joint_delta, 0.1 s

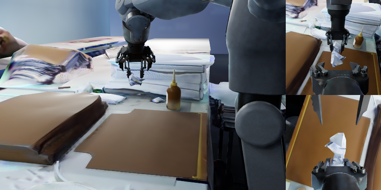R joints 48 67 -81 93 40 -38 -61, 439 9 177, -5 14 -99, 94 35 0, 37. L joints 133 12 -98 -122 -70 31 30, 407 101 243, 26 -70 -67, -94 -35 0, 81. Camera 101 989 398, 29 -92 -25, -95 -30 -1

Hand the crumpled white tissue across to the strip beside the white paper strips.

R521503477498536510514493 L471509530500489495495501
